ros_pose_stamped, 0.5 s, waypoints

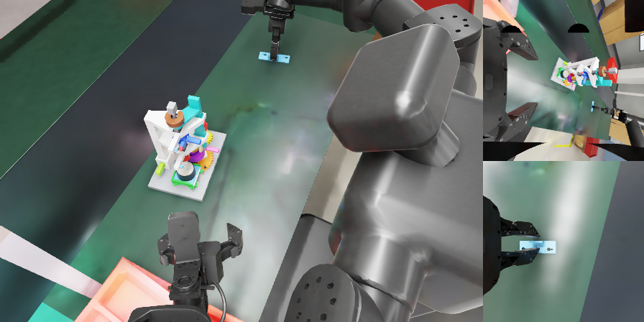R 461 -612 28, 0 0 -100, 29 -96 0, 31. L 297 137 191, 40 -58 -71, -82 -57 0, 108. Camera 101 321 886, 25 -46 -85, -88 -47 0
right_pose: {position: {x: 0.4612, y: -0.6124, z: 0.0276}, orientation: {x: -0.989, y: -0.146, z: 0.001, w: 0.000}}
right_gripper: {position: 0.0307}
left_pose: {position: {x: 0.2967, y: 0.1370, z: 0.1907}, orientation: {x: 0.820, y: -0.428, z: 0.337, w: 0.175}}
left_gripper: {position: 0.1078}

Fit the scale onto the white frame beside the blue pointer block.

right_pose: {position: {x: 0.4625, y: -0.6102, z: 0.0192}, orientation: {x: -0.989, y: -0.149, z: -0.006, w: 0.002}}
right_gripper: {position: 0.0321}
left_pose: {position: {x: 0.2967, y: 0.1377, z: 0.1915}, orientation: {x: 0.820, y: -0.428, z: 0.337, w: 0.174}}
